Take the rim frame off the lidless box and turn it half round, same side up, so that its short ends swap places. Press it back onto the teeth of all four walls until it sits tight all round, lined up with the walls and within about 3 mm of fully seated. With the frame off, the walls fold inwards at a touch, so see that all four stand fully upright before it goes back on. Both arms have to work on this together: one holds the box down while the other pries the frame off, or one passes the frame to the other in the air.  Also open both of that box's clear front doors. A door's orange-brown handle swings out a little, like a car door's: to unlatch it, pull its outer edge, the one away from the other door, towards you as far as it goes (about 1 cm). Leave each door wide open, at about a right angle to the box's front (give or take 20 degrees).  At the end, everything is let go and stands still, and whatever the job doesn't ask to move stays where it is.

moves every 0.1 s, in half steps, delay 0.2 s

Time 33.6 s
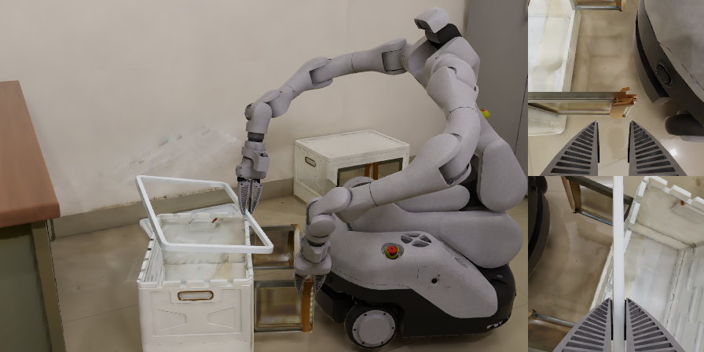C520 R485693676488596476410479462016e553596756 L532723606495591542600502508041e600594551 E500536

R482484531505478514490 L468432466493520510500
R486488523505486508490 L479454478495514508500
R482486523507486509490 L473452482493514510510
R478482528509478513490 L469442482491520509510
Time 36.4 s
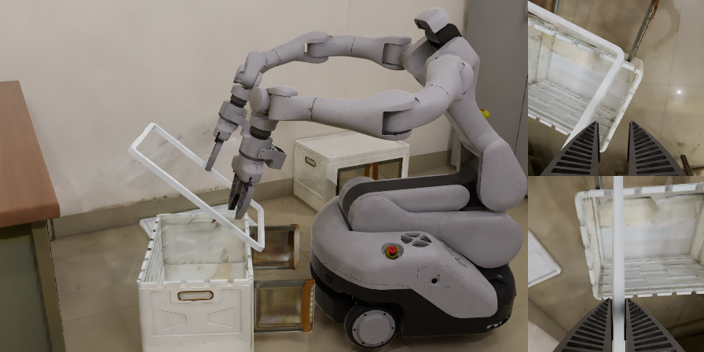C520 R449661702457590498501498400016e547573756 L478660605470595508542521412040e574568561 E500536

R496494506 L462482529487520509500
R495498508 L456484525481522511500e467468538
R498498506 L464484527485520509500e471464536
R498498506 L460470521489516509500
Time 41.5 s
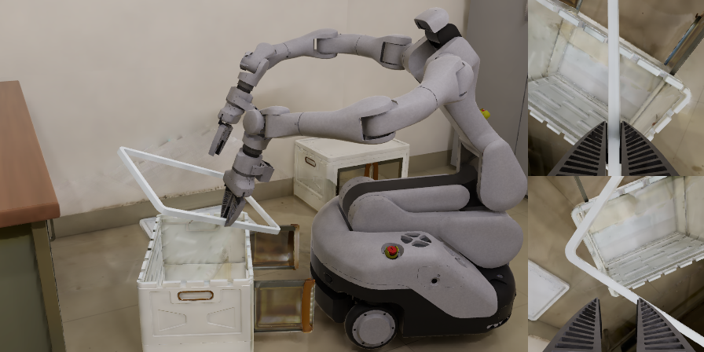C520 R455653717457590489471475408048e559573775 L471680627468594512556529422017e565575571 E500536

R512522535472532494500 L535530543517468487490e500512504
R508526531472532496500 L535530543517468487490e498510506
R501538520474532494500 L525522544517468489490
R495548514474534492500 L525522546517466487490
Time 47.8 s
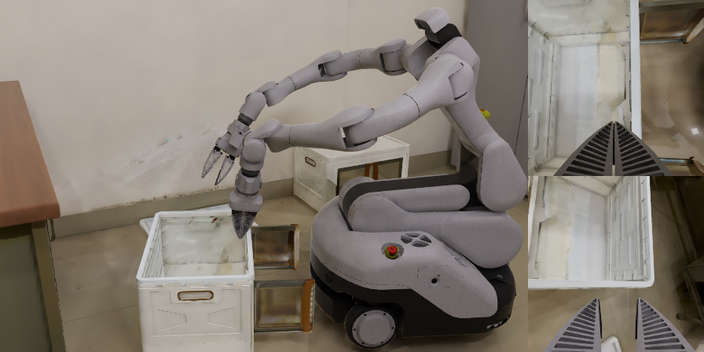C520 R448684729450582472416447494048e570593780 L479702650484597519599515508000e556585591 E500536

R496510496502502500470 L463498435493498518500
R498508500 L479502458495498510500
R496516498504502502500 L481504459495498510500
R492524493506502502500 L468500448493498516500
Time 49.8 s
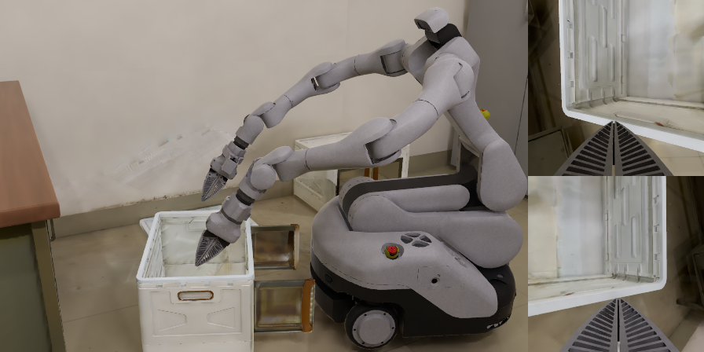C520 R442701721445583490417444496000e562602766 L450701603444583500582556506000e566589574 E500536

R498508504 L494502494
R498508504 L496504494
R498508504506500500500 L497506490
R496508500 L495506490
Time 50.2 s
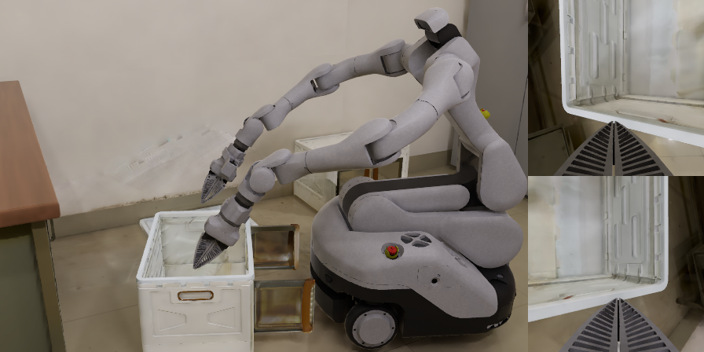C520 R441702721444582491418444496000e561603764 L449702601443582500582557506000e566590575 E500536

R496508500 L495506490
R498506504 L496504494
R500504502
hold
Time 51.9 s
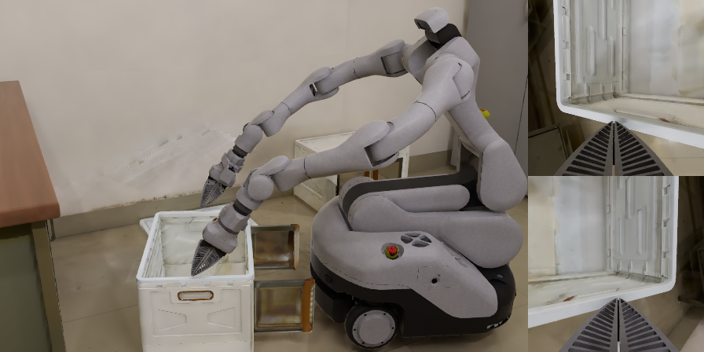C520 R440708721444582494418443495000e560606760 L448707600443582500582557506000e565592577 E500536

R500508498 L502510500
R502508498 L502510500
R502508500 L504510500
R502506500 L504510500
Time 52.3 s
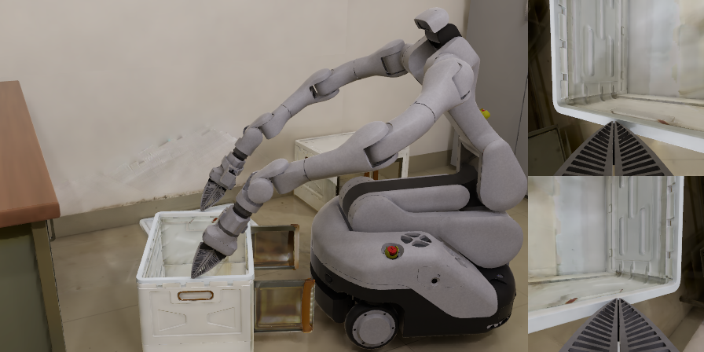C520 R440710721444582494418444495000e560607759 L448709600443582500582557506000e565593578 E500536

R502506500 L504510500
R504508500 L504510500
R504506500 L506508500
R504506500 L506508500
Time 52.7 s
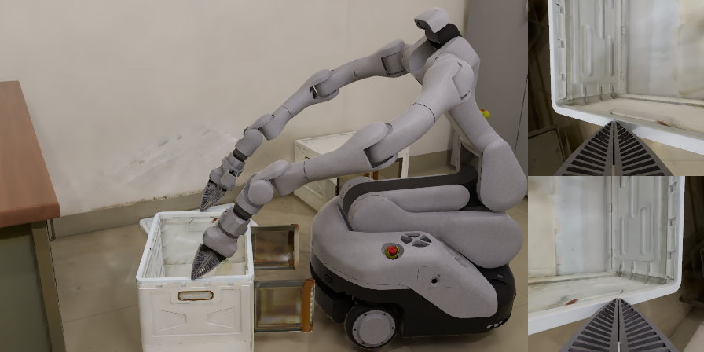C520 R440711721443582494418443495000e561607758 L447710600442582500581558506000e565594579 E500536

R504506500 L506508498
R504504500 L506506500
L504506500
L504506500
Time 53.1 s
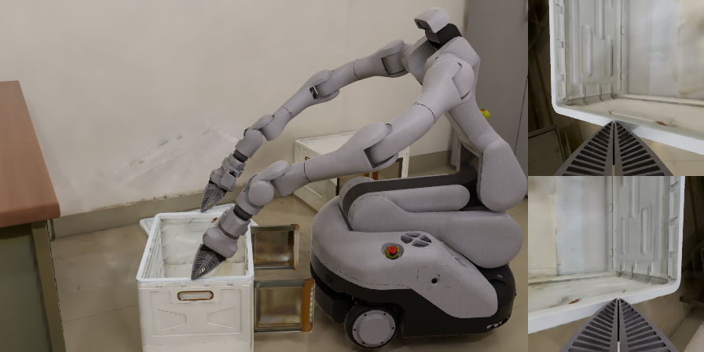C520 R440712721443582494418443495000e561608758 L448710600442582500581558506000e565594579 E500536

L504506500
L502502500
L502500500
hold
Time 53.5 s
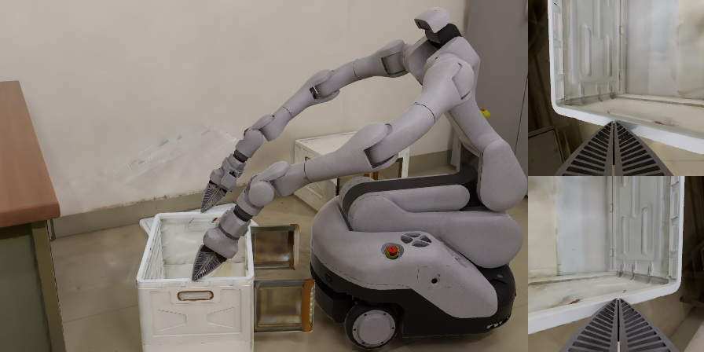C520 R441712721443582494418443495000e561608758 L448711600442582500582557506000e565594579 E500536

R500496500 L500496500
R500490500 L500490498
R498474502 L500474498
R496458504 L496458498
R503436510500500502540 L505438490500500502540
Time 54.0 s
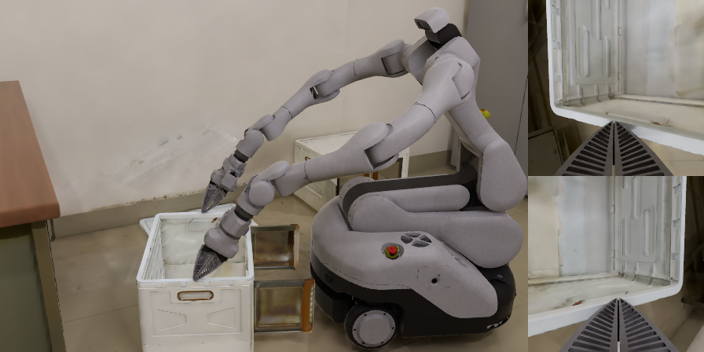C520 R442711721444583494417444495000e561607760 L449711600443582500582557506000e566593578 E500536

R513422517500500502540 L515424485500500502540
R520410528500502502540 L524410476500498502540
R524404532500502502525 L528400472500498504525
R520416530500502502515 L524414474500498504515
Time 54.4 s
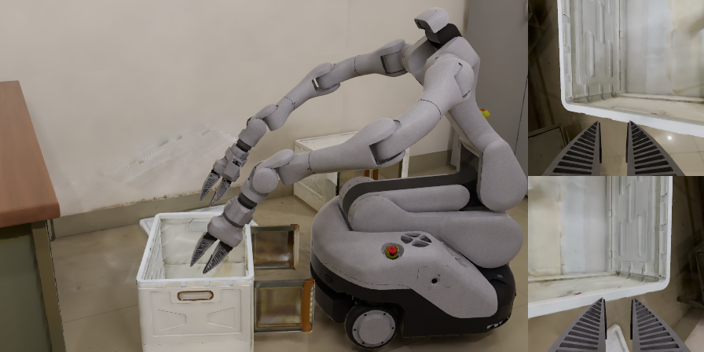C520 R445700722444583493417444494039e562602767 L453700599444583501582556505040e569588571 E500536

R514430525500502502506 L518432477500498502505
R505460514e515492519 L507460488
R497482508e508502507 L496478494
R502502504 L496490498
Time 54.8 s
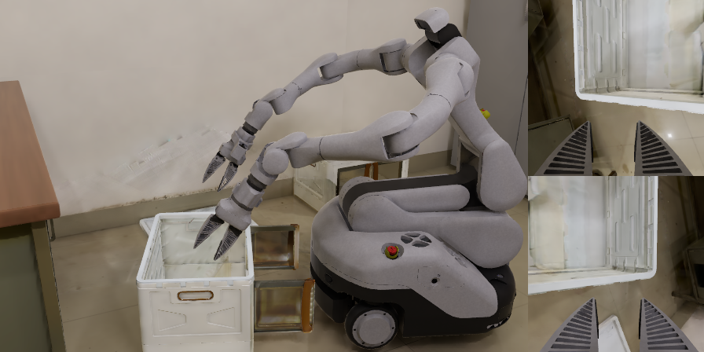C520 R449686726444583493417444495058e566595775 L458687596443582500582557505059e575582562 E500536

R502502504 L496490500
L496492500
L496492498
L496492498
L496494500
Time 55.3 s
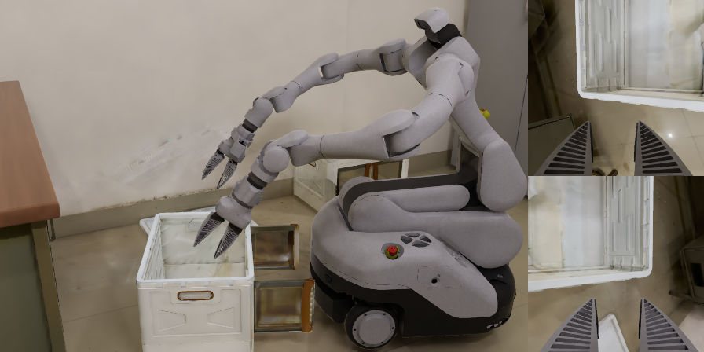C520 R449685726444582493418443495058e566595776 L458685595443582500582557505059e576581561 E500536

hold
hold
hold
hold
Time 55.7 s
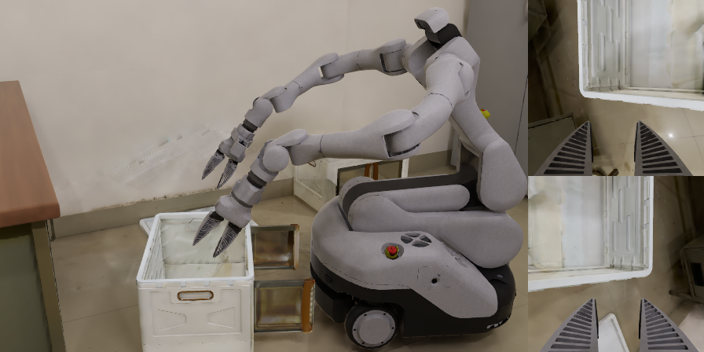C520 R449685726444582493418443495058e566595776 L458685595442582500582558506059e576581561 E500536

hold
hold
hold
hold
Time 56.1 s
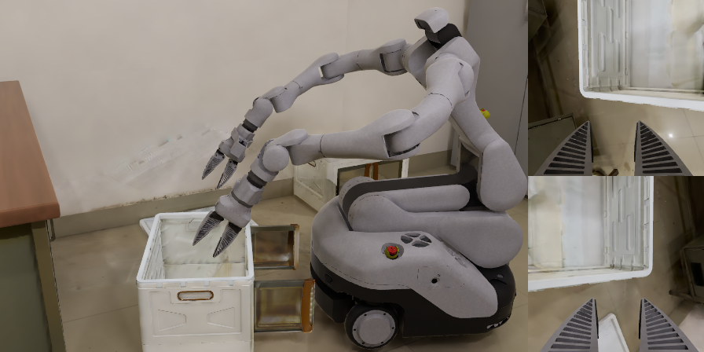C520 R449685726444582493418443495058e566595776 L458685595442582500582558506059e576581561 E500536

hold
hold
hold
hold
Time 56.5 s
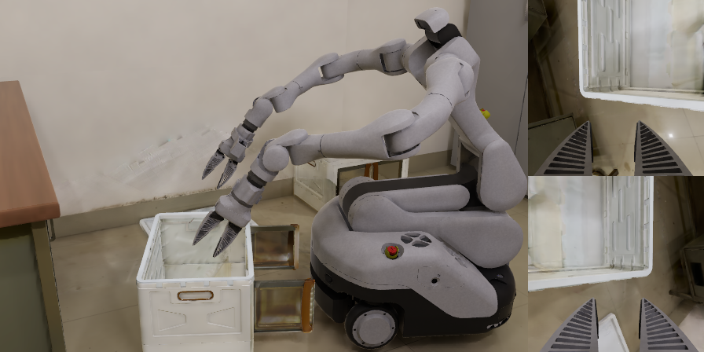C520 R449685726444582494418443495058e566595776 L457685595442582500582558506059e576581561 E500536

hold
hold
hold
hold
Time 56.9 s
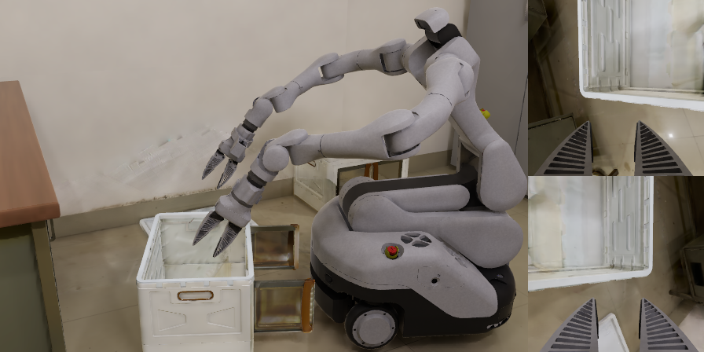C520 R449685726444582494418443495058e566595776 L457685595442582500582558506059e576581561 E500536

done
